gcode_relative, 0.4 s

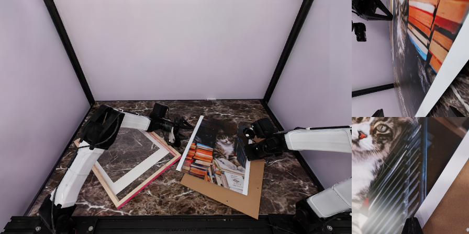R 289 -314 22, 42 8 -91, 18 -98 0, 0. L 416 -44 40, -7 -94 -34, -3 34 -94, 67. Camera -177 16 671, 75 1 -66, 0 -100 -1

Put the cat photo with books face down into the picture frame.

T1 G91 G1 X3.5 Y1.6 Z1.9 A0.5 B-1.0 C0.5 S0.0
T2 G91 G1 X12.9 Y-2.7 Z2.3 A0.4 B-1.5 C1.9 S68.4
